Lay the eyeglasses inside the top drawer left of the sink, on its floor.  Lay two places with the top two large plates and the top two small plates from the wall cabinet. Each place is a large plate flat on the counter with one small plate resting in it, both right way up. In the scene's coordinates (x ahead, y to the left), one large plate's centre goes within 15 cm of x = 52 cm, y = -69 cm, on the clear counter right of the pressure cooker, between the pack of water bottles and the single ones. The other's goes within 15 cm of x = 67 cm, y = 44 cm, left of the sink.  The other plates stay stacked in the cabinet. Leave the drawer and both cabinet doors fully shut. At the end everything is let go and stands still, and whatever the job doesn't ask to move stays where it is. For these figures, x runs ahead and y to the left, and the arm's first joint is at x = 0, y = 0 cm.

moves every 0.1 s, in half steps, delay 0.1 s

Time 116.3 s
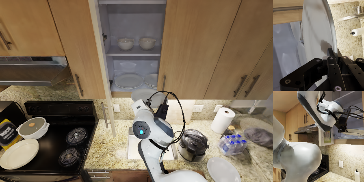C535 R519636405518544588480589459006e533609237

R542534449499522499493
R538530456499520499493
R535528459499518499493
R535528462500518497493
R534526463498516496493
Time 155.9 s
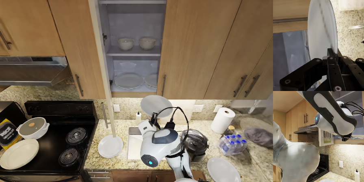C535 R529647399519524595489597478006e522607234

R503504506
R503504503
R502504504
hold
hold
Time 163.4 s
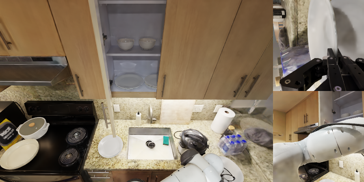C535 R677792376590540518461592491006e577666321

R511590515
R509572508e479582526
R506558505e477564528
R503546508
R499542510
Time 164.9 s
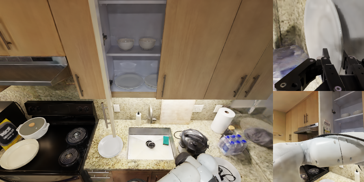C535 R680802379583553518447585491024e574679325

R481538491492496517500
R474538493493496510500
R467538492495496509500
R459538492495496509500
R451538491495496509500
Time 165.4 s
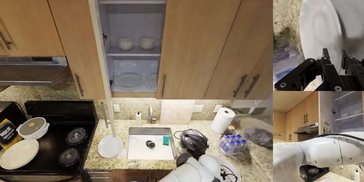C535 R680803378579559517442581490024e575678323

R446534491493496507500
R444528490495496506500
R440518488496496504500
R437510486
R422486493489496506500
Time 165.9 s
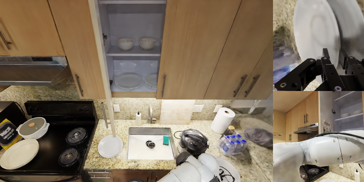C535 R674805377578560517441580488024e574674325

R408464500482496508500
R386438506473494508500
R370420506466494510500
R357412499462494509500
R352410492461494507500
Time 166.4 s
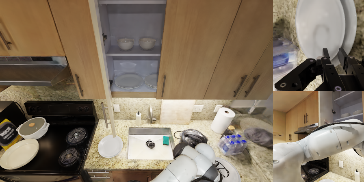C535 R659793384576564513439576479024e568657331

R352412484461494507500
R353414479461494507500
R357414478461494507506
R359412479464494507506
R362412482464494507506e419388485
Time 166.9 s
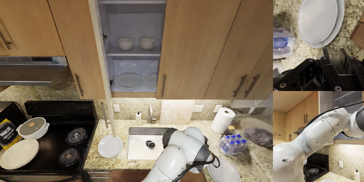C535 R637776387574567504439570464027e555636336

R362410485466494507500
R362412488466494507500
R362412490468494508500
R362412493469492507500
R364412497471492508500
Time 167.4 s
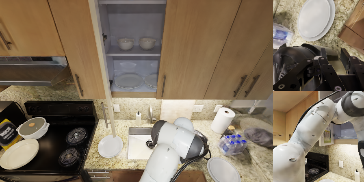C535 R615758389573568494438562452031e540617333

R367414497472492510500
R368414499472492510500
R385426498476492508500
R401438499481492509500
R435468494486494509500
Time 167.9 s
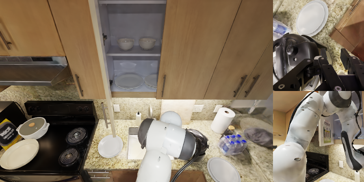C535 R592740391572568488439554442031e527605326

R463492493489496509500
R483508492492498509500
R490516496493498507500
R490518502493498507500
R492516503495498509500
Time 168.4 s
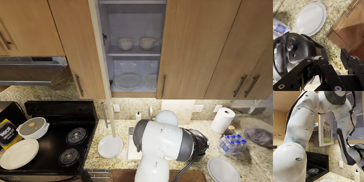C535 R587735390572568486440551439031e523602322

R493516505496498507500
R495514509
R496512510
R498512511
R499508510
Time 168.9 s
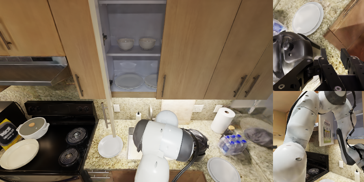C535 R586736389570570485439548437031e523602322

R500504508
R503502506
R503500503
hold
hold
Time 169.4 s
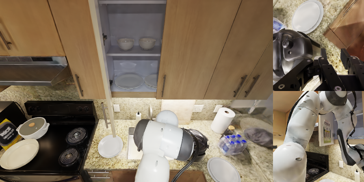C535 R586737390570570485439548437031e523602323

R493482526503498500500e491496498
R462432598513488504500e470486489
R409354694527472509500e439474474
R418364666524474506500e444474473
R364290714536462508500e427462452
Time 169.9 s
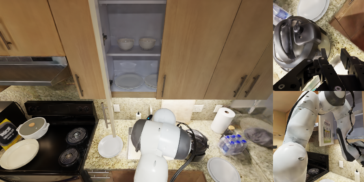C535 R579729407568574496441550437031e520601323

R400346639526472507500e450472457
R338272683537458513500e442466442
R382332623527468509500e460476455
R318256651539454514500e455472440
R367324595527466509500e470480453
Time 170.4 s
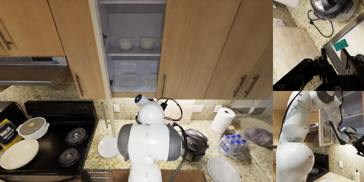C535 R552692442559576528452561437031e509596315

R319264603535456513500e469478442
R375336559524470509500e480484457
R357310556529466510500e482484454
R383344536523472507500e487488461
R422396520514480505500e492492473
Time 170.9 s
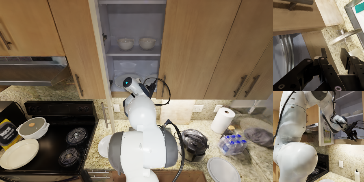C535 R520650461541570559463572441031e504593307

R463450504507490501500
R493490496
R501508496
R503510494
R500510494
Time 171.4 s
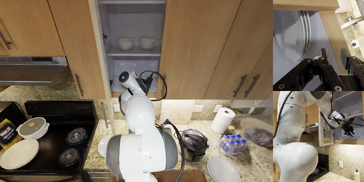C535 R515643463538568563465573442031e503592304

R497510494
R497506494
R498504496
hold
R503498497
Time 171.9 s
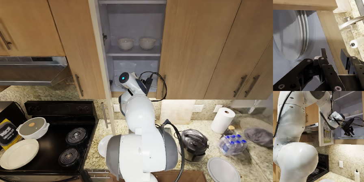C535 R515644462537568563465573441031e503592304

R503496497
R500496497
R500496497
R500496497
R500498497
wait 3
R515492525497508500500
R529484548496516502500
R529484551496516502500
R533484574496520504500
